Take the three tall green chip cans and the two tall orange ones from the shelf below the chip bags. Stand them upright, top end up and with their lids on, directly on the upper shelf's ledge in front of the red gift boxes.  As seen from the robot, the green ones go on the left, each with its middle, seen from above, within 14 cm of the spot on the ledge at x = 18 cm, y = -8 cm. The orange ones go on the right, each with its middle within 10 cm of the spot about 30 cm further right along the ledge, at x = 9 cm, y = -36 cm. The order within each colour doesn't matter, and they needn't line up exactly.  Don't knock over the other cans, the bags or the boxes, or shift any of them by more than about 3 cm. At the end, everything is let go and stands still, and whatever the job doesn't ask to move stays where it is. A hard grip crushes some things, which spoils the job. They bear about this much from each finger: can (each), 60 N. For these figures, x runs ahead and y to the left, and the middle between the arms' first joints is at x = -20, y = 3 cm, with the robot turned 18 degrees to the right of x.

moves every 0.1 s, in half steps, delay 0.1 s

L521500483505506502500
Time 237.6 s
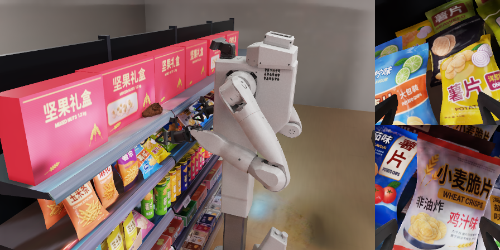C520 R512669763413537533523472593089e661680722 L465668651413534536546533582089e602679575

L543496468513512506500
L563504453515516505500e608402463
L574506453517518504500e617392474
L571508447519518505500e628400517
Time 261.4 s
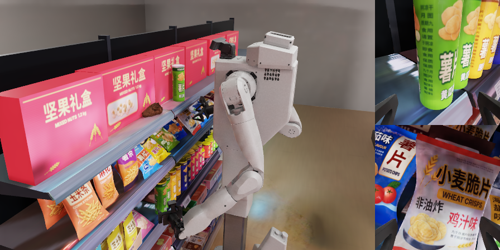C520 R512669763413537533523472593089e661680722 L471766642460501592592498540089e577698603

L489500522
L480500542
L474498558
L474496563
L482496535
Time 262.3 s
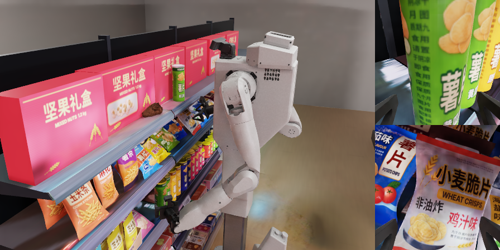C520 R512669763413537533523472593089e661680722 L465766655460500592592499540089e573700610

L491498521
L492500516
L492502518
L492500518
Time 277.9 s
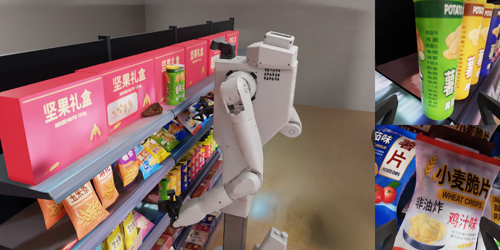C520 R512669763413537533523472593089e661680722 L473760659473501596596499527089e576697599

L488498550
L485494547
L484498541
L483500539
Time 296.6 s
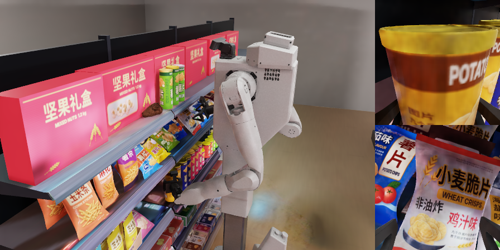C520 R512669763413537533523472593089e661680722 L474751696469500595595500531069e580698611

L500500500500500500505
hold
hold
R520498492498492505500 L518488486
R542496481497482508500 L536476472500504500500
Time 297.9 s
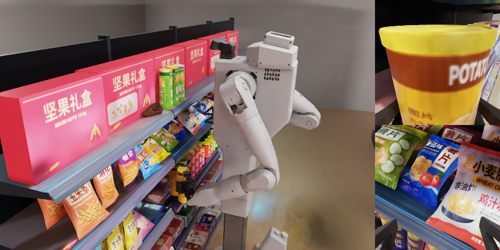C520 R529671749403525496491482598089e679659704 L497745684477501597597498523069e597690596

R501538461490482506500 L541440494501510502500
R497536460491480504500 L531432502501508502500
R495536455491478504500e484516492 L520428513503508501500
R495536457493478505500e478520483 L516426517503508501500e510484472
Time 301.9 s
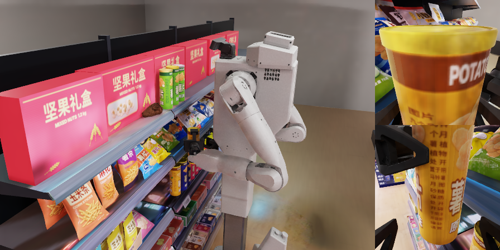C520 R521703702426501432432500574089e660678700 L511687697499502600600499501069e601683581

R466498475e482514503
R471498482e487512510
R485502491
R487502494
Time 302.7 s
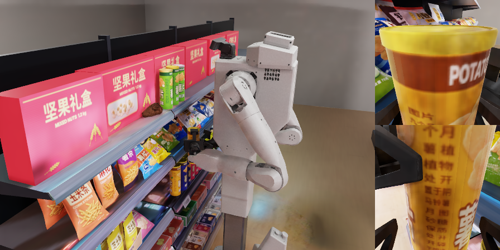C520 R512702694426500433433500574089e655681699 L511687697499502600600499501069e601683581

R488502492
R490502496
R493500499500500500494
R496500500498500501494
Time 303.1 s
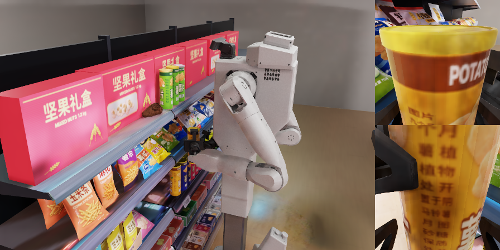C520 R511702693426501433433499574088e654682701 L511687697499502600600499501069e601683581

R496500502500502500489
R499500503500502500489
R498498501500500500489
R498498501500500500489
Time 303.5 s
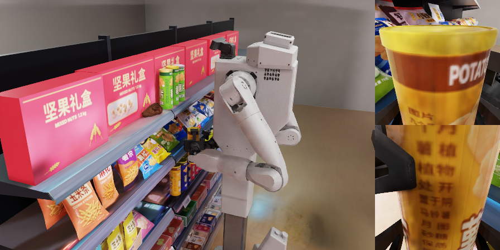C520 R510703693426500433433500574071e653682701 L511687697499502600600499501069e601683581

R499500503500500500489
R500500500500500500489
R500498500500500500494
R500498500500500500494
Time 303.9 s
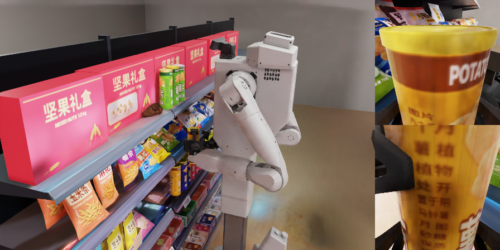C520 R510703693426500433433500574069e653682701 L511687697499502600600499501069e601683581

R500500500500500500494
R500502500500500500505
hold
hold
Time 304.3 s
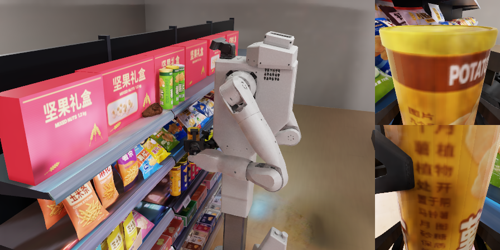C520 R510703693426500433433500574069e653682701 L511687697499502600600499501069e601683581

L500502500500500500522
L500500500500500500522
L500504500500500500514
L500506500
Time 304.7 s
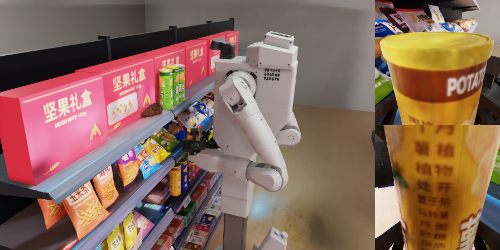C520 R510704693426501433433500574069e653682701 L511686697499501600600499501089e601682581

R498496501 L500504500
R500496500
L500502474
L500502446
L502506430
L506506431
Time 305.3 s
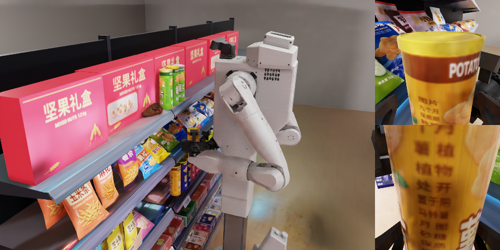C520 R510704693426501433433500574069e654682701 L510686691499500600600499501089e602681578

R504474516500502500500 L508516456
R511452528 L505530476
R513438538500504500500e526488526 L504536488
R516444534500504500500e527488530 L503538490
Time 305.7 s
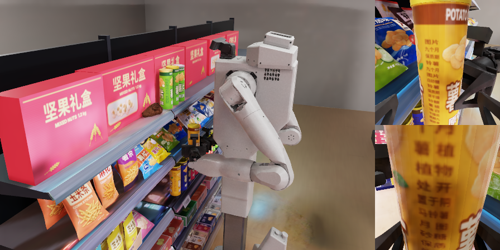C520 R511696696425500434434500575069e655682702 L510689682499500600600500501089e604677573

R518448534 L501538493
R516446534502504499500 L500540496500498500500
R515442533 L500540500500496500500
R515442533499504498500 L499538503e502502504
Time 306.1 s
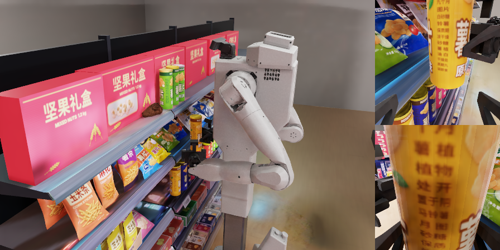C520 R514685703423500436436500577069e659680706 L510697681498501600600500502089e604677573

R515444533 L499536503499496498500e500502504
R515444533502504499500 L496536502500494500500
R515444531 L496536502
R515442533500504500500 L497538503500494500500
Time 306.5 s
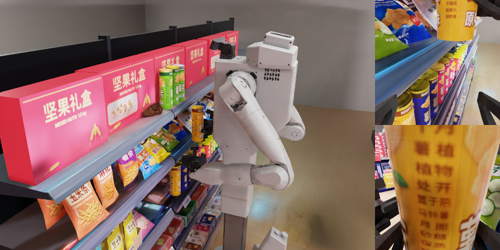C520 R516673711421500438438500579069e661678708 L510704681495501600600499505089e604677575

R515444533 L495538504
R515444533499502498500 L497536503500494500500
R515444531502502499500 L497538503
R513442532502504499500 L497536503501494497500
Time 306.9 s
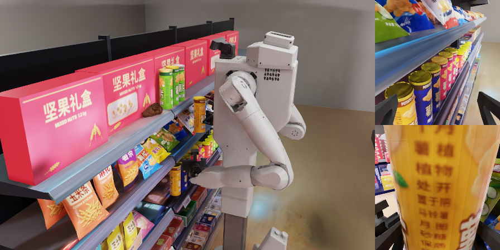C520 R519661718420500440440500580069e662678710 L509711682492501600600500508089e605678577

R513442532 L495538504
R514442533500502500500 L495536504500494500500e494506507
R514442533501504502500e485512506 L496536506
R513442532e480516504 L495536504500496500500
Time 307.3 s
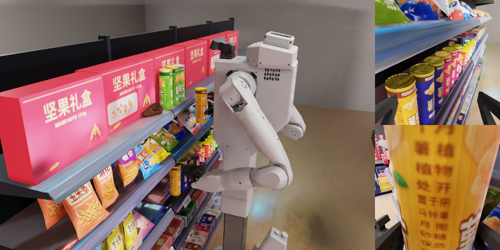C520 R522650725418500442442500582069e662679713 L509718682488500599599499512089e605680580

R511440532500504500500 L493538503500494500500
R509440533 L491538504500494500500
R511440532502504499500 L490536506500494500500
R511442532e467524526 L488536507
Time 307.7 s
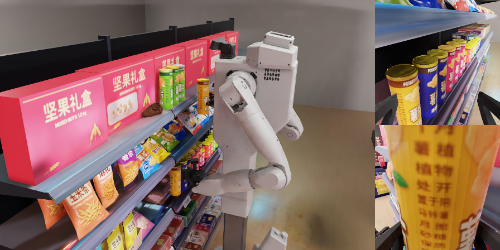C520 R525638732417500445445501583069e658682716 L507725683485501599599499515089e604682582

R512442534501504502500e462526528 L486534508500494500500
R510440535 L488534507
R512442534500504500500 L486532508502494499500
R510442535 L484532509500494500500
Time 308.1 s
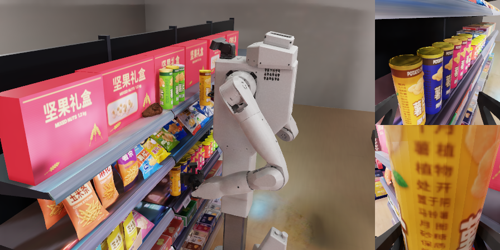C520 R527626739415499447447501585069e651686722 L505732684482501598598499518089e602684586

R507440534503504501500 L480530510500494500500
R504442537503506501500e475504583 L480530510501494502500
R489448541503510501500e478498591 L478530509501494502500
R474460543503514497500 L478528509500494500500e480514515
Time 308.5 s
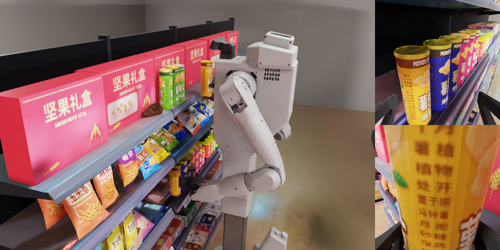C520 R529613746413498450450501587069e644689734 L501739685478501598598499522089e600687590

R454476540504518498500 L476526510
R442484538503518501500e473496567 L476526510500496500500
R436502533500518500500e491486564 L473526509500494500500
R437512530501518497500 L473524509500494500500
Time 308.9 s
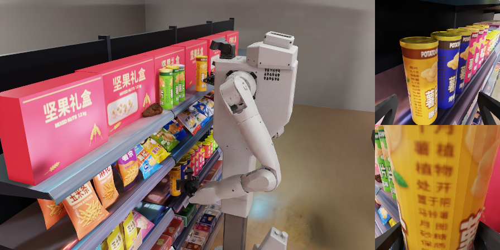C520 R520608753408499461461500592069e637690747 L497744686475501597597499525089e596689593

R460510518501510497500 L486516508
R466502518502510499500e503486540 L485514506501496502500
R462506524502514499500e511478547 L486516503
R463512515503510497500 L487518505
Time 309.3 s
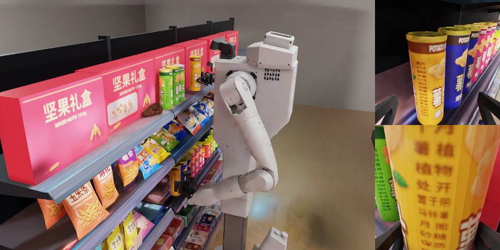C520 R511609757405499470470500595069e635689754 L494747688472501596596499528089e594691596

R473508513502508499500 L489510505
R480510515500508500500e518482527 L489508505500498500500
R484514513500506500500e532472530 L491508504
R489522509 L493508505502496499500
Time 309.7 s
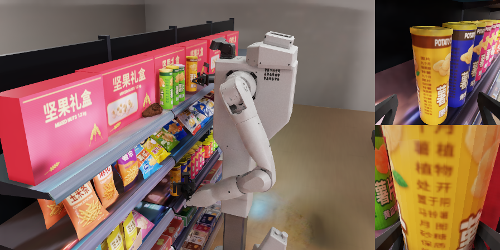C520 R506610758403498474474500597069e636686759 L492750688471501596596499529089e592692597

R489520509501504497500 L493508505
R489516511 L493508505
R489516511502506499500e521480520 L493506503
R489516511e523476525 L492506501
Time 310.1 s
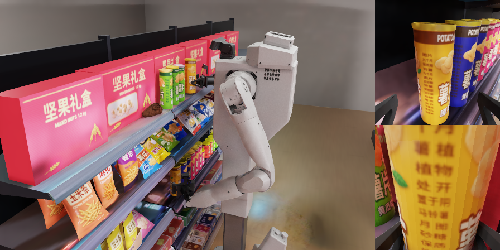C520 R504613758403499476476500597069e639684762 L491751689470501595595499530089e591693599

R492514507 L494504502
R496508506
R497504508
R497502508
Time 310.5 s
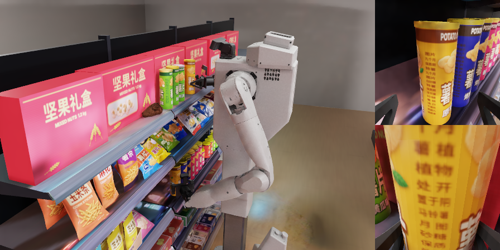C520 R503615759403500477477499597069e642681765 L490752689470500595595499530089e590693599

R499502507
R498504505
R497504503
R498502505
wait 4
R500502500500500500522
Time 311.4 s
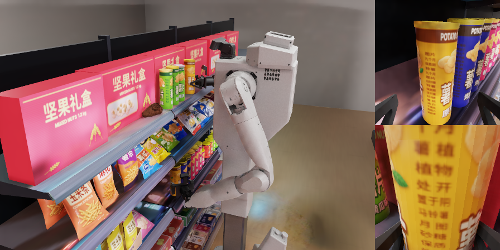C520 R503615759403499477477500597069e642681765 L490752689470500595595499530089e590693599

R500502500500500500522
R500502500500502500514
hold
hold
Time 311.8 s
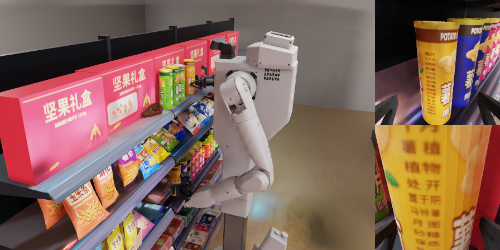C520 R503615760403500477477499597089e643681764 L490752689470500595595499530089e590693599

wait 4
R526500507
R553498513
R567502510499498498500 L491500521500502500500
R565508502497494497500 L480500542498506501500
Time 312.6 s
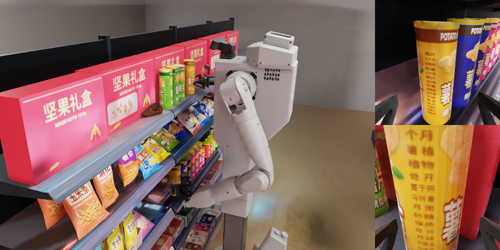C520 R509614762402499478478498598089e648679760 L489752690470500595595499530089e589694600

R565508495497490499500e570470450 L473496561500506500500
R565508491497486499500e565472448 L470494564500506500500
R560510482498482496500 L476496557
R549506482499482498500 L484502545
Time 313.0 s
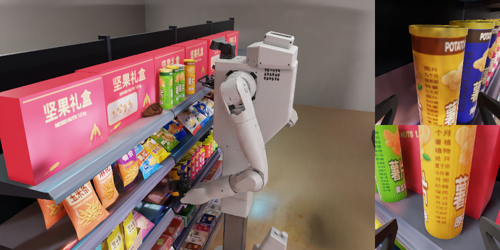C520 R522615761405500470470499595089e660675751 L485751700474500596596500526089e584696605

R539504484500484500500e514500464 L488500535
R521504494498492501500e492516471 L496502521
R516500498498496501500 L497502519
R517500495500494500500 L494504517
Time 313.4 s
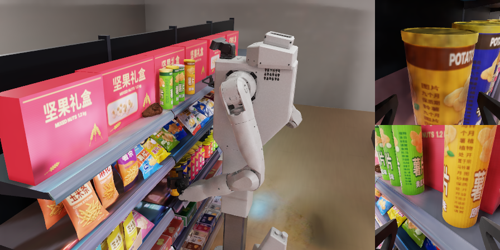C520 R529615758408499460460499592089e664674744 L483751706474500597597500526089e581698609

R519502492499492498500e493510483 L495502519
R516502496499494498500e487516477 L495498519
R514498498498496501500 L495500515
R514500498500496500500 L497502514
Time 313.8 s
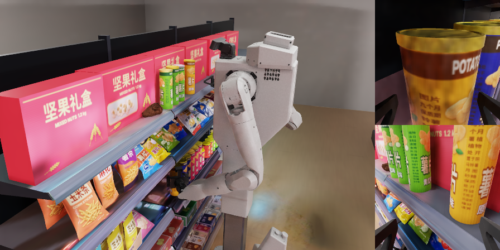C520 R532616756410500456456500590089e663676741 L482751710474500597597500526089e580698611

R516502496500494500500 L497502514e487502499
R512502497e488512486 L497502514e488502496
R506502500e484516487 L499502507500502500494
R502498504 L496504495500500500494
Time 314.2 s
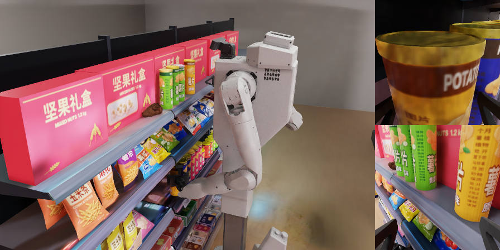C520 R535616755412500453453500588089e663676739 L483751714475500597597500525088e579699612

L497504493500500500489
L498504494497500499489
L498502494497500499489
L498500496500500500489
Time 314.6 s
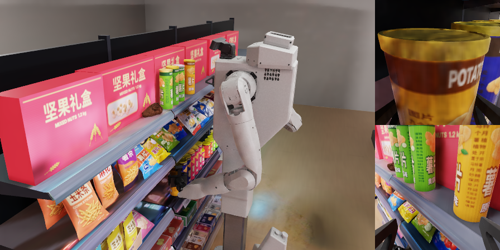C520 R535616755411499454454499589089e662677738 L482752713474500597597499526072e578699612

L502502499500500500489
L500500500500500500489
L500500500500500500494
L500500500500500500494
